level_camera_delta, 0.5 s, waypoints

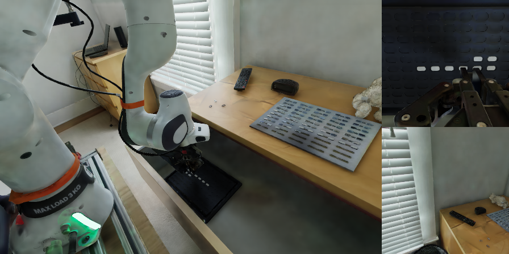R -86 580 483, 3 100 2, -67 1 74, 12. Camera 407, -10 60 79, 99 16 0

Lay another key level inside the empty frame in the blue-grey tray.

R494472491499499501501
